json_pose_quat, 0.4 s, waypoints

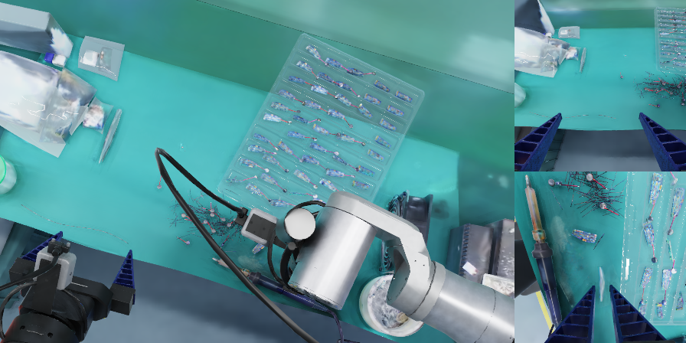R 277 -79 15, 5 14 -99, 95 -32 0, 21. L 244 228 89, 80 -10 -59, -14 -99 -2, 103. Camera 197 -15 1016, 19 2 -98, 12 -99 0
{"right": {"position": [0.277, -0.079, 0.015], "rotation": [0.041, -0.809, -0.583, -0.060], "gripper": 0.021}, "left": {"position": [0.244, 0.228, 0.089], "rotation": [0.021, 0.888, -0.067, 0.454], "gripper": 0.103}}

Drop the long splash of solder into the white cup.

{"right": {"position": [0.276, -0.077, 0.011], "rotation": [0.041, -0.808, -0.585, -0.060], "gripper": 0.020}}
